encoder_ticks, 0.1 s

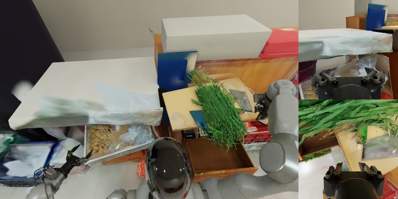R joints -58 -66 3 74 57 13 -74, 381 -615 803, 24 -24 -94, 93 -24 29, 47. L joints 125 -54 -122 -120 -67 33 56, 307 446 695, 88 -40 -25, -41 -91 1, 97. Camera -117 50 1527, 69 -2 -72, -6 -100 -3
1385,1302,2085,2895,2701,2196,1208,47,3466,1436,658,679,1291,2427,2687,97

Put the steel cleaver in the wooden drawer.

1392,1283,2099,2866,2719,2203,1162,46,3466,1436,658,679,1291,2427,2687,97
